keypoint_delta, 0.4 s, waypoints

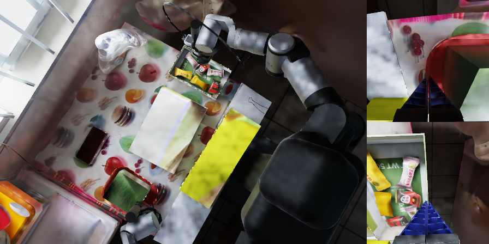R 107 1265 377, 0 100 0, 48 1 88, 2. L -142 1254 -282, 0 100 0, -84 0 53, 4. Camera 1302, 0 100 7, 100 0 0

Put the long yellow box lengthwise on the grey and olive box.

R500501500491501481511500518 L501503499487499509515499492
